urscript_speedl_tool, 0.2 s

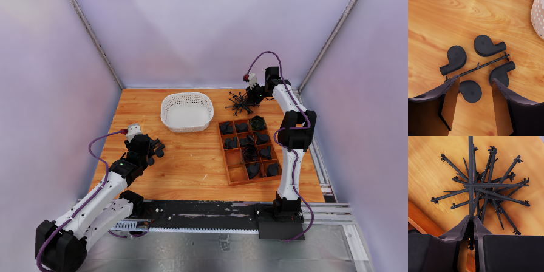R 229 753 663, -55 71 44, 62 -1 78, 5. L -290 730 371, -29 53 80, 94 -2 35, 40. Camera 853, -2 86 51, 100 2 0

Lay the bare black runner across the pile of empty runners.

speedl(in_tool([-0.020, 0.008, 0.015, -0.03, -0.01, 0.06]), a=5) # right
rq_move(255) # right
speedl(in_tool([-0.003, -0.020, -0.004, 0.05, 0.08, 0.02]), a=5) # left
rq_move(142) # left
